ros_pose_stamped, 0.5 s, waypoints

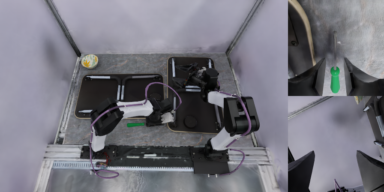R 409 -130 215, 65 75 -12, -35 16 -92, 73. L 177 23 18, 2 -6 -100, -99 -10 -2, 31. Camera -134 17 944, 47 4 -88, 2 -100 -3
right_pose: {position: {x: 0.4089, y: -0.1300, z: 0.2149}, orientation: {x: -0.640, y: 0.387, z: -0.110, w: 0.655}}
right_gripper: {position: 0.0732}
left_pose: {position: {x: 0.1767, y: 0.0235, z: 0.0183}, orientation: {x: 0.741, y: -0.671, z: 0.029, w: 0.016}}
left_gripper: {position: 0.0308}

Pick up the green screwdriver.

right_pose: {position: {x: 0.4087, y: -0.1299, z: 0.2152}, orientation: {x: -0.640, y: 0.387, z: -0.114, w: 0.654}}
right_gripper: {position: 0.0717}
left_pose: {position: {x: 0.1755, y: 0.0242, z: 0.0142}, orientation: {x: 0.741, y: -0.671, z: 0.026, w: 0.015}}
left_gripper: {position: 0.0297}
